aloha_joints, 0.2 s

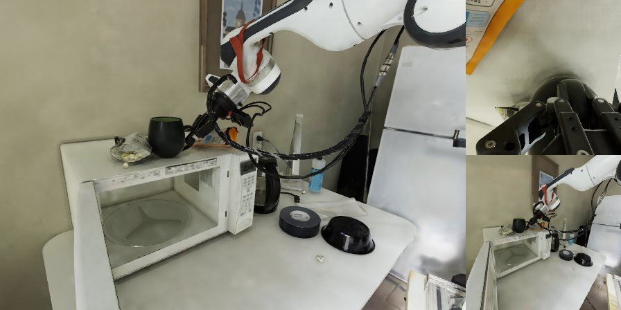R joints 10 21 -18 -96 55 123 -94, 734 60 354, 35 57 -74, -85 52 0, 18. Camera 197 552 534, 57 -76 -29, -79 -61 5
[0.177, 0.364, -0.310, -1.670, 0.959, 2.153, -1.646, 0.21]

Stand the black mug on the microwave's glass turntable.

[0.185, 0.312, -0.320, -1.683, 0.925, 2.133, -1.605, 0.00]
